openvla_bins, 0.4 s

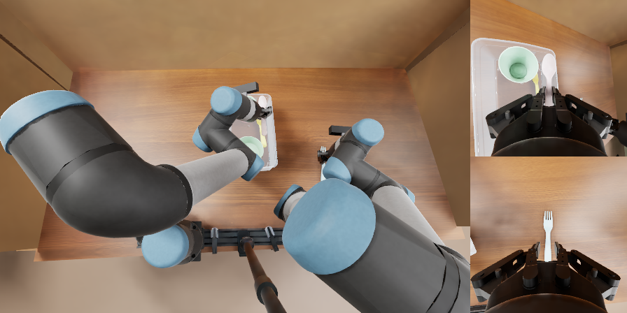R 362 19 889, 1 30 95, 100 8 -3, 33. L 99 -153 862, 45 -1 90, 89 -10 -44, 14. Camera 918, 0 -30 -95

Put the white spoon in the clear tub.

128 128 129 128 128 128 99 128 128 128 128 128 128 0
